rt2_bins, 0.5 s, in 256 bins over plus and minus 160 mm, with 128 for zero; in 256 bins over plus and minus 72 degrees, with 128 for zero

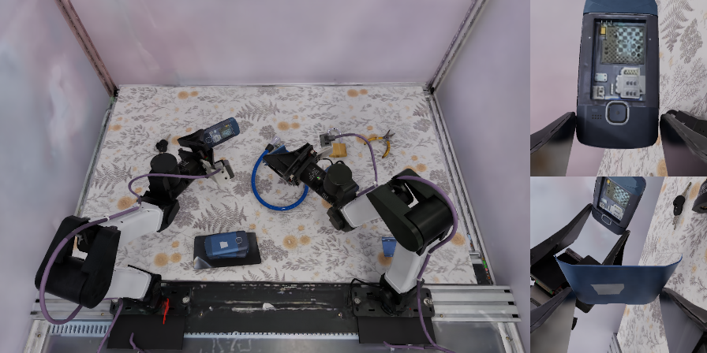R 325 -4 175, 67 74 7, 29 -17 -94, 58. L 379 172 181, 83 -55 -13, -33 -29 -90, 57. Camera -176 -5 950, 50 2 -86, 1 -100 -2

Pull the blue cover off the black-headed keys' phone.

0 103 127 127 90 85 168 205 107 227 94 99 177 142 205
